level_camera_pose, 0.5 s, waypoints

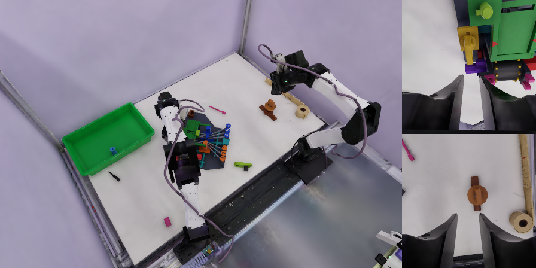R 337 846 805, -31 76 58, 88 -1 48, 32. L -124 938 584, 5 98 17, 96 0 -28, 26. Camera 1055, 0 83 55, 100 0 0
R584712451469576558588499548032 L469734396505598517596500472026

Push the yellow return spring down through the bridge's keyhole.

R584712451469576558587499548031 L470728401502595530599502485046
